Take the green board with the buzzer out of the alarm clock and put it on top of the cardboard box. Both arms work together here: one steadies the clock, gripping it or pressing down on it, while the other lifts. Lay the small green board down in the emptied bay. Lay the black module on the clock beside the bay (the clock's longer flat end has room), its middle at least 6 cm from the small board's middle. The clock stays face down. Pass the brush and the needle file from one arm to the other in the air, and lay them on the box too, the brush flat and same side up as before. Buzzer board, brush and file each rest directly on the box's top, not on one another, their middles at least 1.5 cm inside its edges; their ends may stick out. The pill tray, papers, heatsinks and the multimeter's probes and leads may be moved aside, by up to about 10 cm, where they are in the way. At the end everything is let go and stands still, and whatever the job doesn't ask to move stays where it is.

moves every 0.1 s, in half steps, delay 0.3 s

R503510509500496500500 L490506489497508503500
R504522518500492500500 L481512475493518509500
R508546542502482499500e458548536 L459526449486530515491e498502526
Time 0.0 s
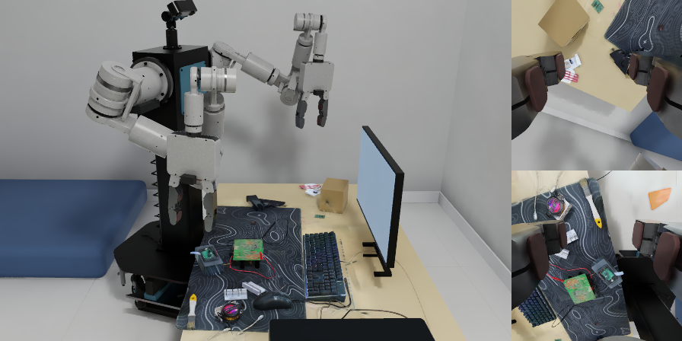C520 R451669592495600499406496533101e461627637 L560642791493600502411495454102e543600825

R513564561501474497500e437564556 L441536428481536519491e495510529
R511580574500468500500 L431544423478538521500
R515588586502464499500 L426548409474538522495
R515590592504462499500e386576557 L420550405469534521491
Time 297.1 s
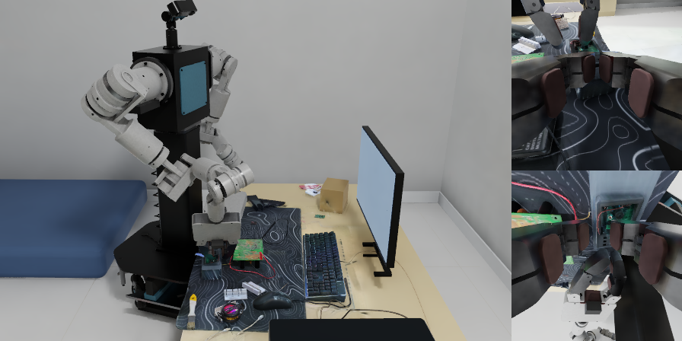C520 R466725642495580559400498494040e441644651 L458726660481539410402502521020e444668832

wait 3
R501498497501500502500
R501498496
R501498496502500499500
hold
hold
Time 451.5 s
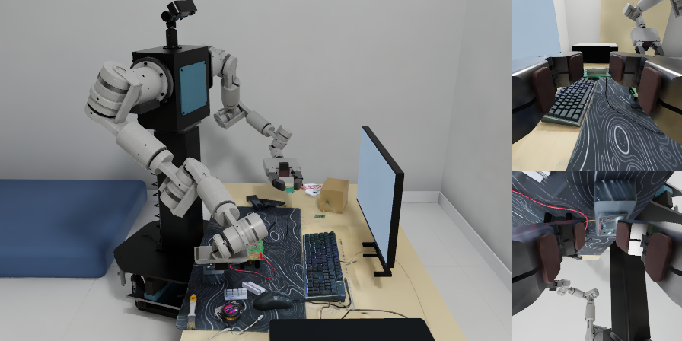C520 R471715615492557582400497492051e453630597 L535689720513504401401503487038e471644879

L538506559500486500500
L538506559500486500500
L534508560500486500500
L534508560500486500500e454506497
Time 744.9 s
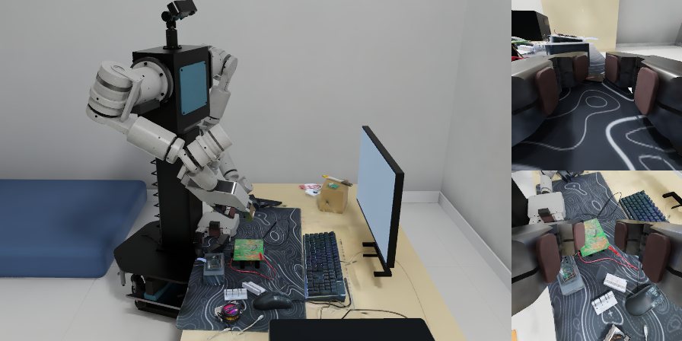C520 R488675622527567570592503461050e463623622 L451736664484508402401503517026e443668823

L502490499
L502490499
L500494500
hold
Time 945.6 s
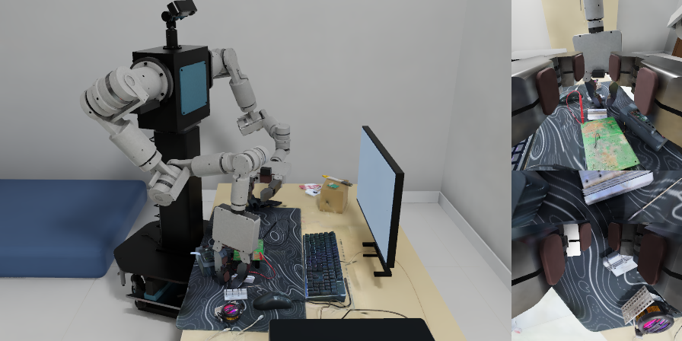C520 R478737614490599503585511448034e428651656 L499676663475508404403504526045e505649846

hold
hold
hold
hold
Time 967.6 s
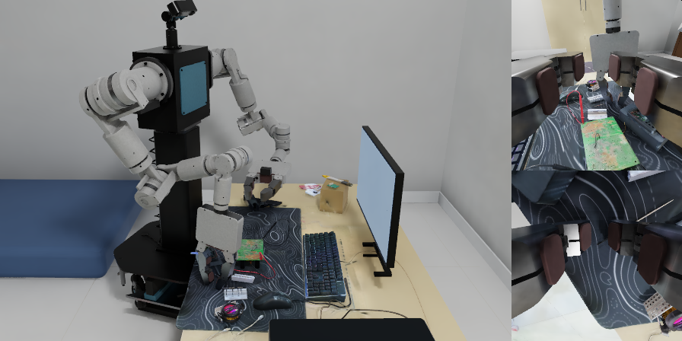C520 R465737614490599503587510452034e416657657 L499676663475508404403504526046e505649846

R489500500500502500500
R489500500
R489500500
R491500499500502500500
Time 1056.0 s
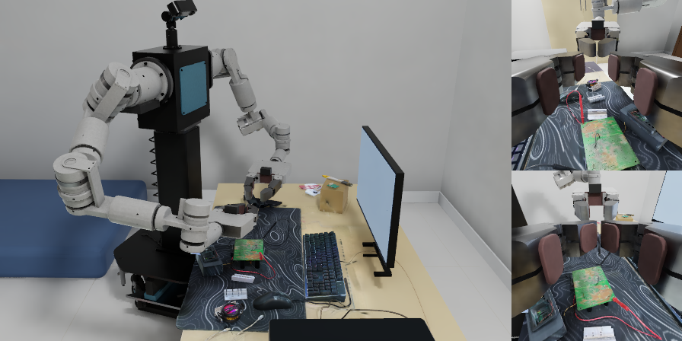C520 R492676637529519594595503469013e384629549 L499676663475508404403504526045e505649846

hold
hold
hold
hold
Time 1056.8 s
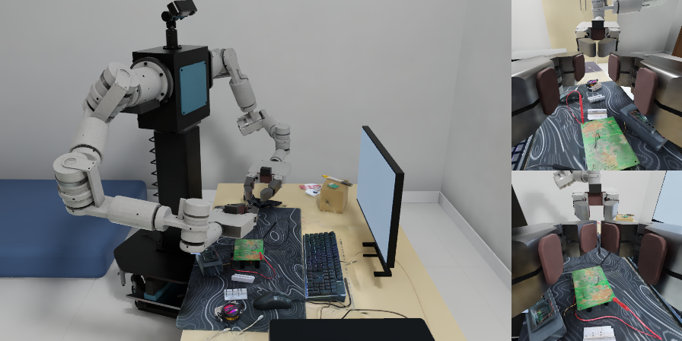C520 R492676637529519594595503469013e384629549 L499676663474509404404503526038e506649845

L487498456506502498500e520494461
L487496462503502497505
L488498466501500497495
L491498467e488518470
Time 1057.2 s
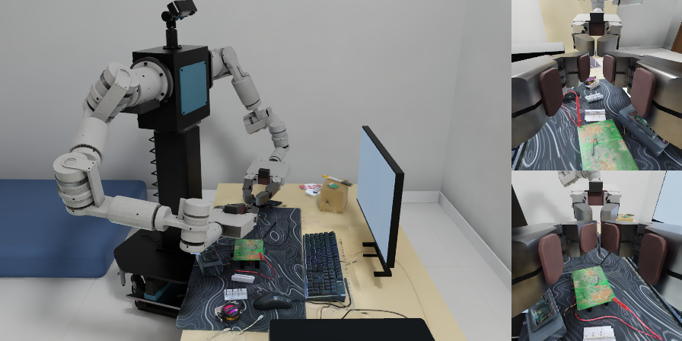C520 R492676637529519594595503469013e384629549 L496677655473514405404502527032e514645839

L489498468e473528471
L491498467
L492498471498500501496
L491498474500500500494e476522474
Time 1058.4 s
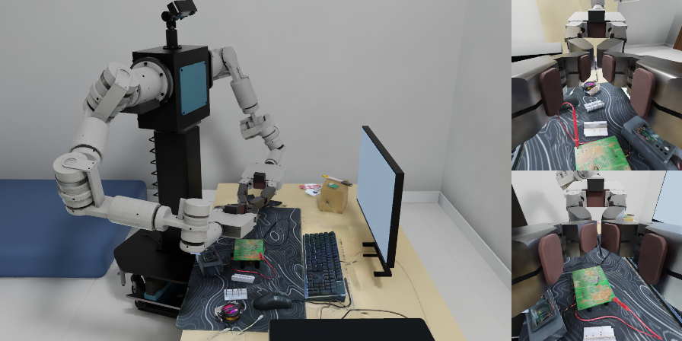C520 R492676637529519594595503469013e384629549 L493676642473516405404503527025e510650827

hold
hold
hold
hold
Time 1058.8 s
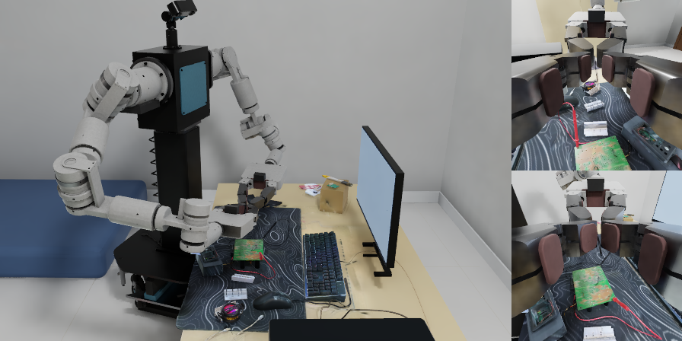C520 R492676637529519594595503469013e384629549 L493676642473516405404503527024e510650827

hold
hold
hold
hold
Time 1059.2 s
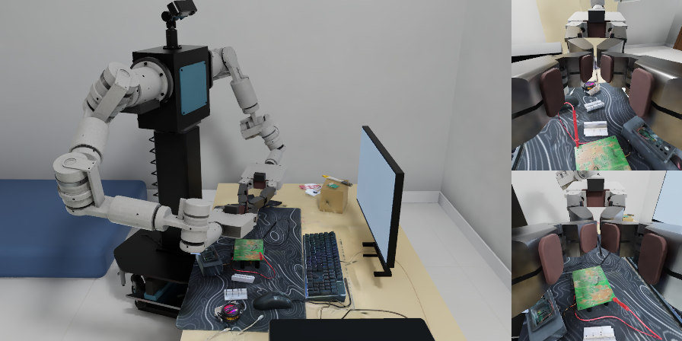C520 R492676637529519594595503469013e384629549 L493676642473516405404503527025e510650827

hold
hold
hold
hold
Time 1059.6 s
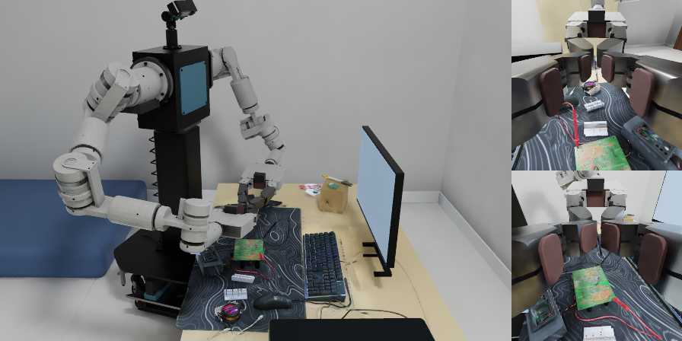C520 R492676637529519594595503469013e384629549 L493676642473516405404503527026e510650827

hold
hold
hold
hold
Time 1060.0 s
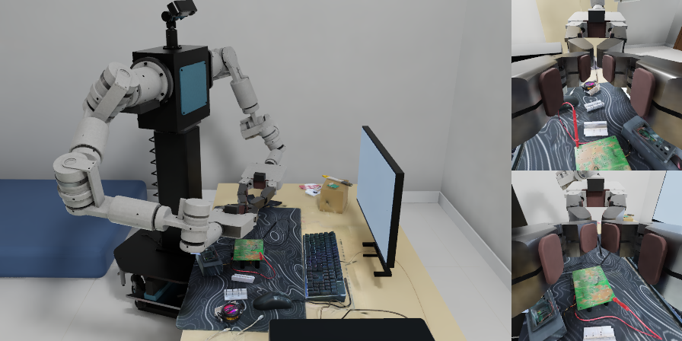C520 R492676637529519594595503469013e384629549 L493676642473516405404503527027e510650827

hold
hold
hold
hold
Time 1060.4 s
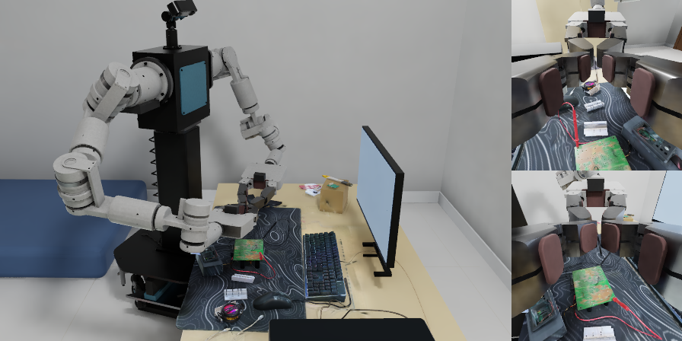C520 R492676637529519594595503469013e384629549 L493676642473516405404503527025e510650827

hold
hold
hold
hold
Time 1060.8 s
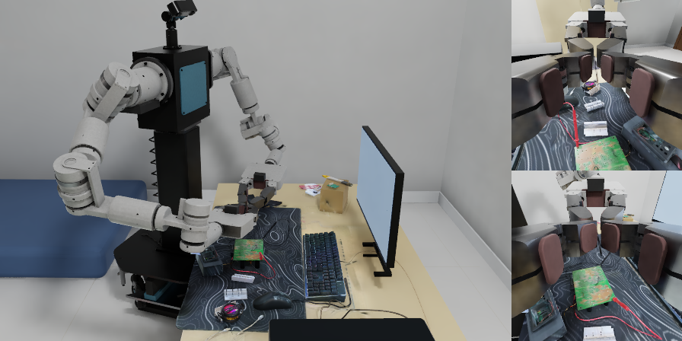C520 R492676637529519594595503469013e384629549 L493676642473516405404503527024e510650827

hold
hold
hold
hold
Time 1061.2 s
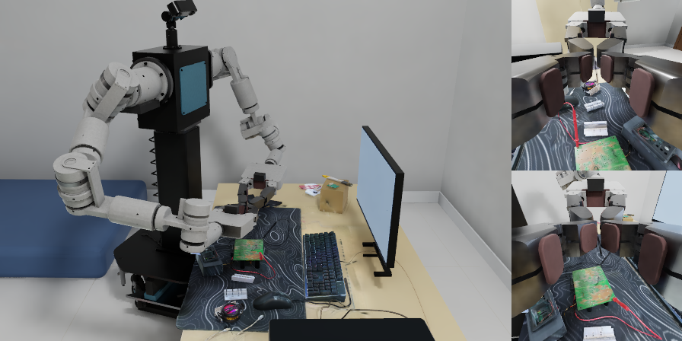C520 R492676637529519594595503469013e384629549 L493676642473516405404503527025e510650827

hold
hold
hold
hold
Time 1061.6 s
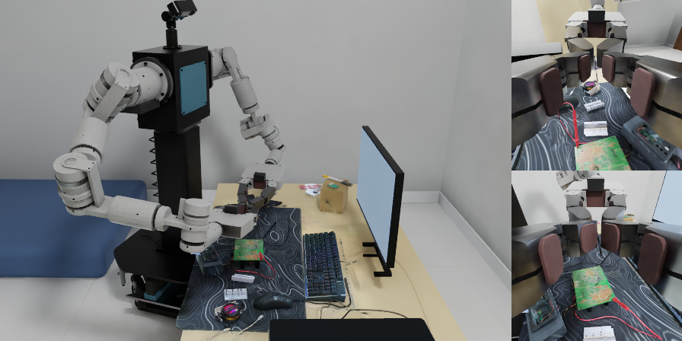C520 R492676637529519594595503469013e384629549 L493676642473516405404503527027e510650827

hold
hold
hold
hold
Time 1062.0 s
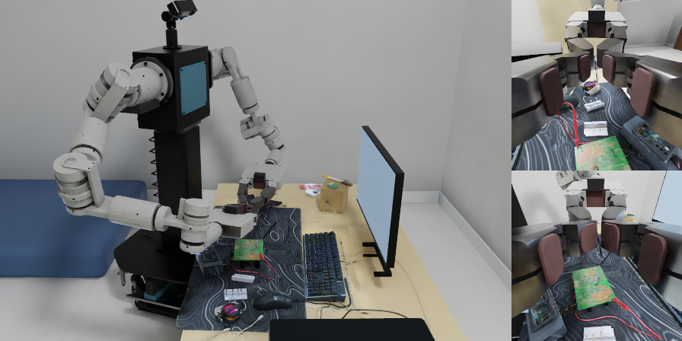C520 R492676637529519594595503469013e384629549 L493676642473516405404503527026e510650827

hold
hold
hold
hold
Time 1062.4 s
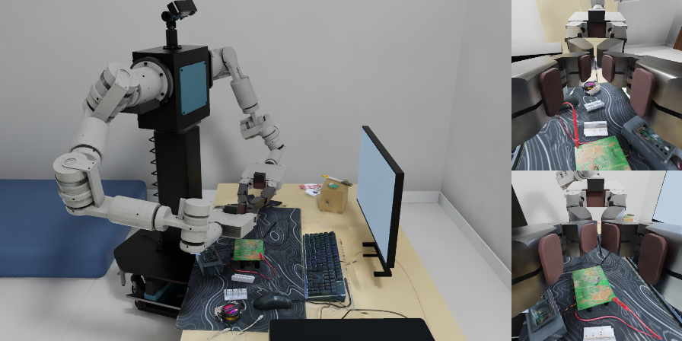C520 R492676637529519594595503469013e384629549 L493676642473516405404503527025e510650827

hold
hold
hold
hold
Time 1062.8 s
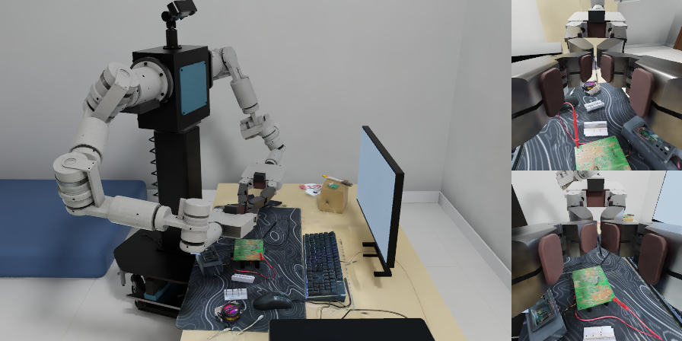C520 R492676637529519594595503469013e384629549 L493676642473516405404503527024e510650827

hold
hold
hold
hold
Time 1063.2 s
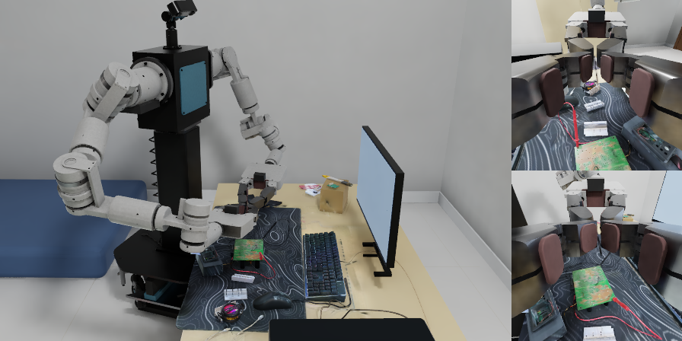C520 R492676637529519594595503469013e384629549 L493676642473516405404503527025e510650827

hold
hold
L498502494
L497502491
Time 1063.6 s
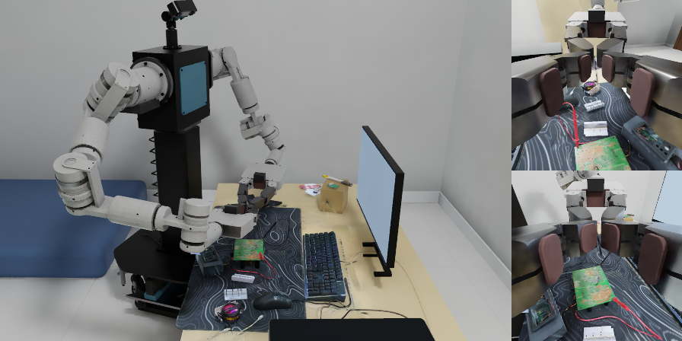C520 R492676637529519594595503469013e384629549 L493676642473516405404503527026e510650827

L498500494500500500496e464526489
L499498498501500502492e454532491
hold
hold
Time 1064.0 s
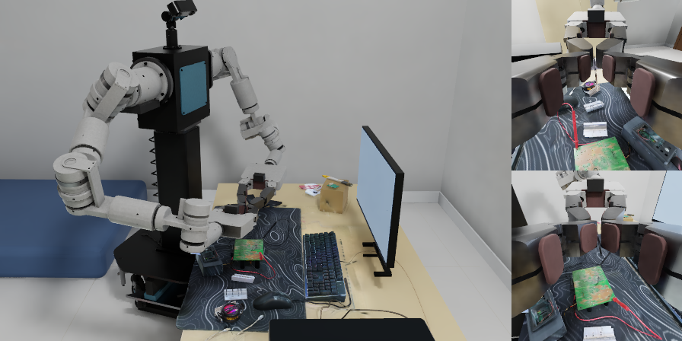C520 R492676637529519594595503470013e384629549 L492677641473516405404503528024e509651826

hold
hold
hold
hold
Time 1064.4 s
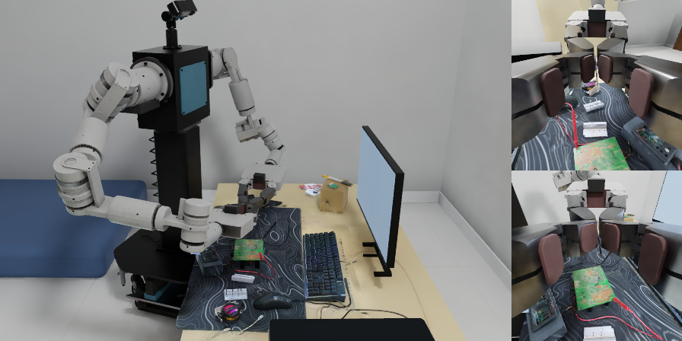C520 R492676637529519594595503470013e384629549 L492677641473516405404502527019e504654825

hold
hold
L500500500500500500494
L500500500500500500494
Le476514493
Le479514495
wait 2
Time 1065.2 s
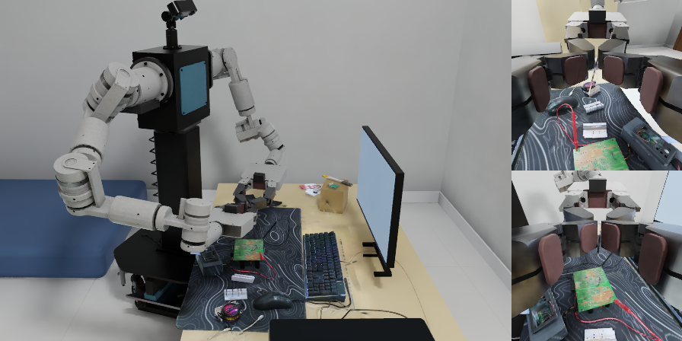C520 R492676638529519594595503470013e384629549 L492677641473516405404502527013e504655825

L500502500499502498506
hold
hold
L500500500500500500505
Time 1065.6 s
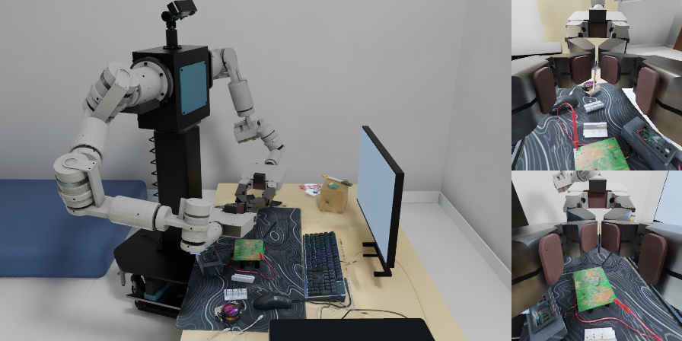C520 R492676637529519594595503470013e384629549 L492676641473516405404502527014e502656825

hold
hold
hold
R499500498500500500510
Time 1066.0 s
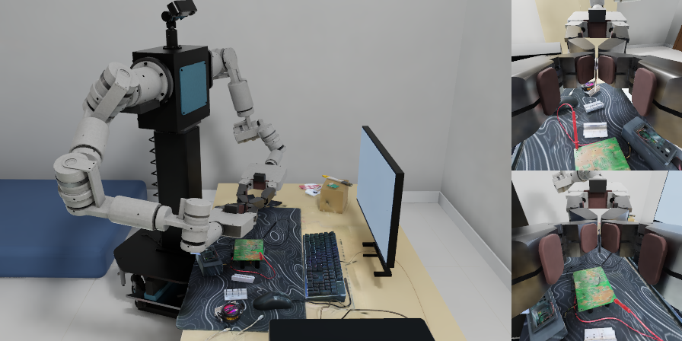C520 R492676637529519594595503470013e384629549 L493676641473516405404502528013e502656825

R499500498500500500510
R499502498500500500511
R499500498500500500508
R499500496
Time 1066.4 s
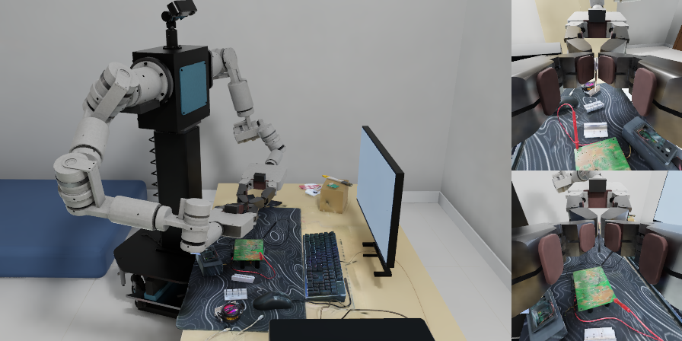C520 R492676637529519594595504470021e384629549 L493676641473516405404502528013e502656824

hold
R499500496
R499500496
R497500486
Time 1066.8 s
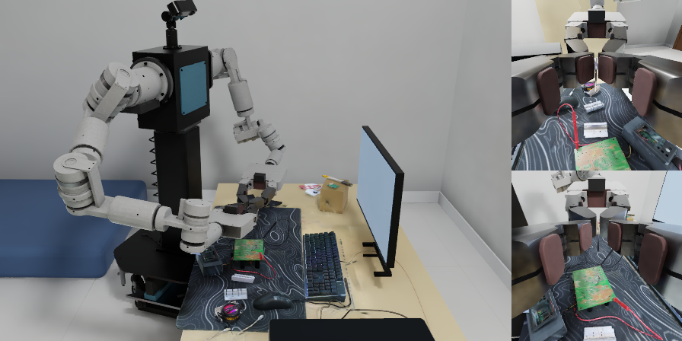C520 R492676637529519594595504470031e384629549 L493676641473516405404503528013e502656824

R494500477
R491500467
R489500462
R485500458
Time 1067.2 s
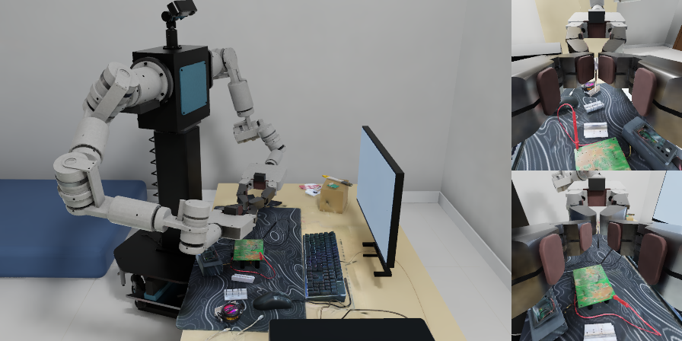C520 R491676635529519594595504470031e384629549 L493676641473516405404503528013e502656824

R482500455
R470498445500500500505
R460496435500500500505
R459496432500502500505
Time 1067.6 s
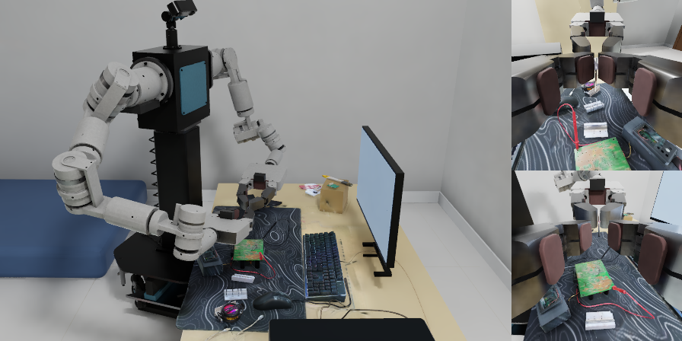C520 R488676627529519594595504470031e384627548 L493676641473516405404503528013e502656824

R460496434
R470496451
R482498468
R493498486
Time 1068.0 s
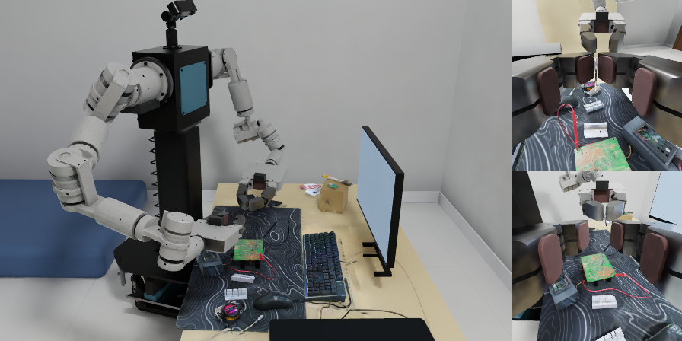C520 R480676614529519594595504470040e382625547 L493676641473516405404503528013e502656824

R499500496
hold
hold
L503500516
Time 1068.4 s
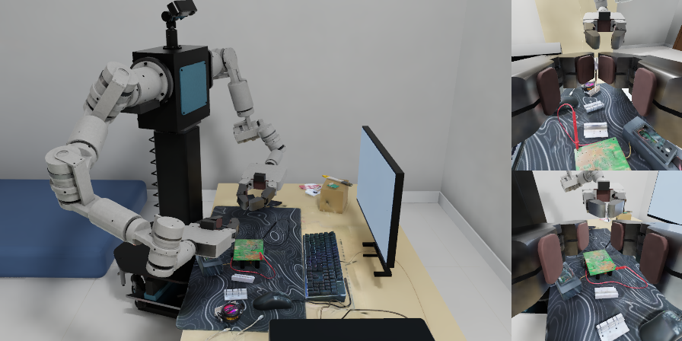C520 R477675608529519594595504469040e381624546 L493676641473516405404503528013e502656825

L509500531
L520502557e473510545
L529504577500496500500e467508562
L539510580499492503500
L540516579498492501500
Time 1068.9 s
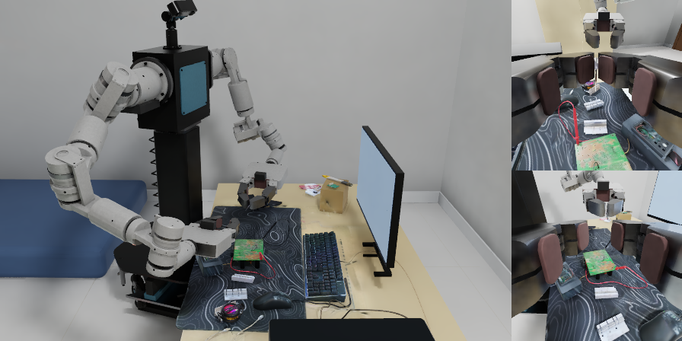C520 R477675608529519594595504469040e381624546 L494676645473516405404503528013e501656829

L547518579498490501500
L547518579496488501500
L546518577496488501500
L546518577499488503500
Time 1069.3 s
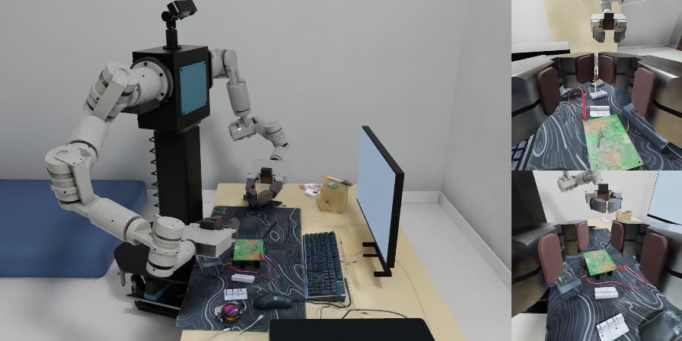C520 R477675608529519594595504469040e381624546 L502678661477514404403503523013e494657842

L548518576498488501500
L548518576498488501500
L548518576497488503500
L546518577496488501500
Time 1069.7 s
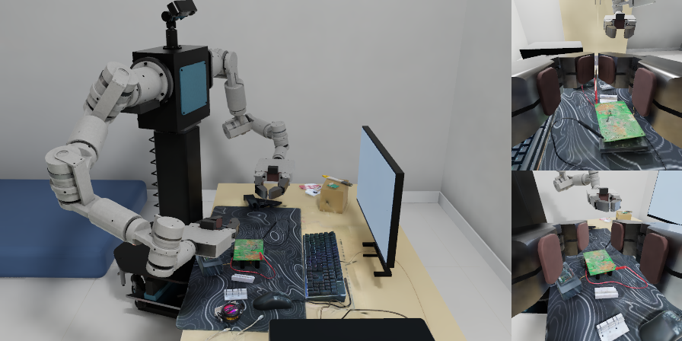C520 R477675608529519594595504469040e381624546 L511681677486511402401503515013e485656854

L548518576498486501500
L548518576498486501500
L546518577498486501500
L546516577499484503500
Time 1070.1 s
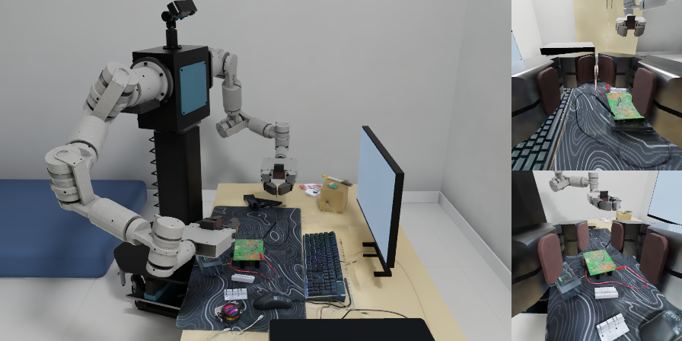C520 R477675608529519594595504469040e381624546 L521683693494508401400503506013e476655862

L544516578499484503500
L544516578500482500500
L544516578501480502500
L542516578501480502500
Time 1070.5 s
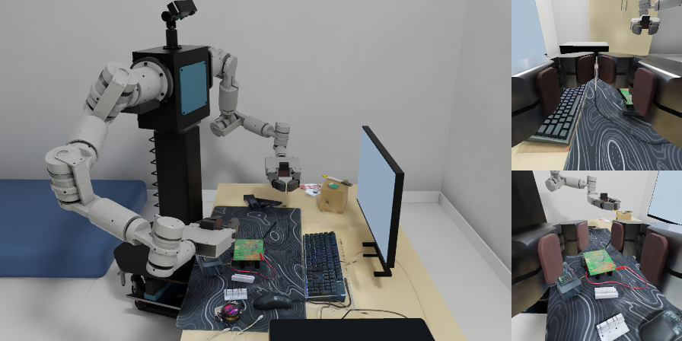C520 R477675608529519594595504469040e381624546 L531686709505507400400503495013e466654867

L542516578501480502500
L542514578501478502500
L540514579501476502500
L539516580501474502500
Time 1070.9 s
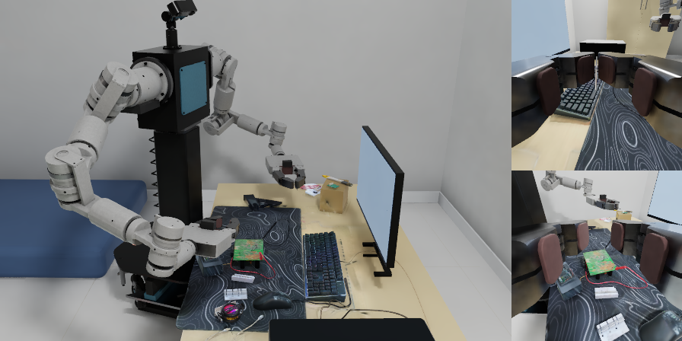C520 R477675608529519594595504469040e381624546 L541689725519507402402502481013e455652871

L540514579501474502500
L540512577503474501500
L539512580503472501500
L537512580503472501500
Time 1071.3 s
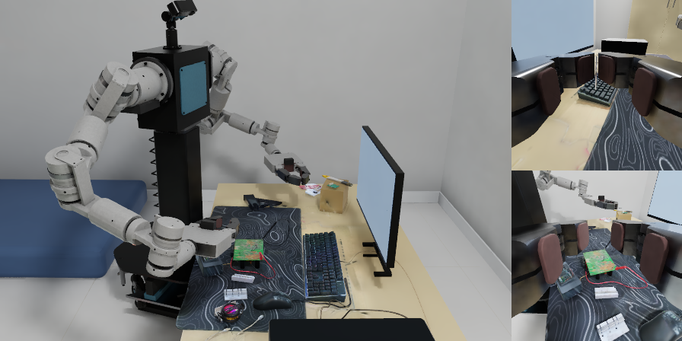C520 R477675608529519594595504469040e381624546 L549692742536508407407501464013e442650871

L538514578503472503500
L540512577501472504500
L538512578501472502500e446502462
L539512580503472501500e449502458
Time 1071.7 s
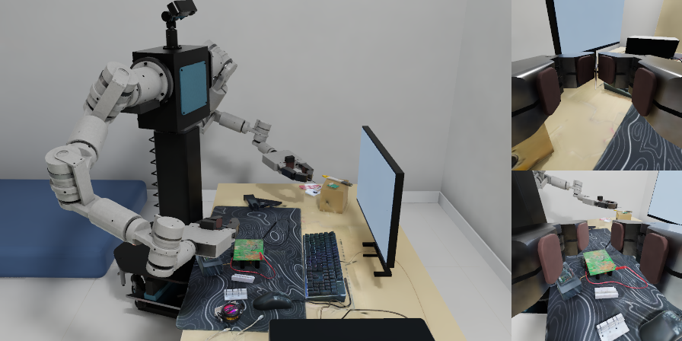C520 R477675608529519594595504469040e381624546 L558695758553510416416501446013e429648868

L540510579503472501500
L540510577503472501500
L539512575503472501500
L537510576501474502500
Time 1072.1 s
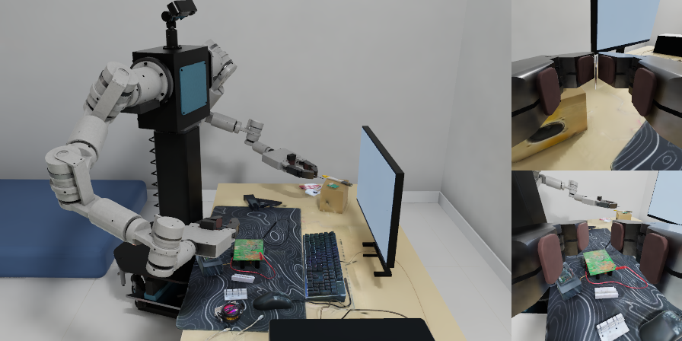C520 R477675608529519594595504469040e381624546 L567697775569512429428501430013e418648862

L529508558501480502500
L520506540500486500500
L508502518500492500500
L502500506
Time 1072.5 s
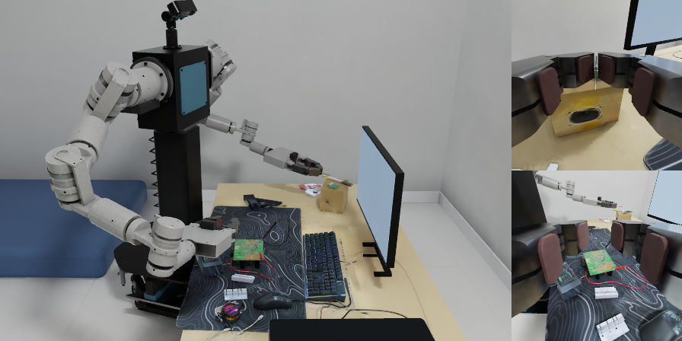C520 R477675608529519594595504469040e381624546 L575699791582514444443502418013e412648856

hold
hold
hold
L510504492501502504500
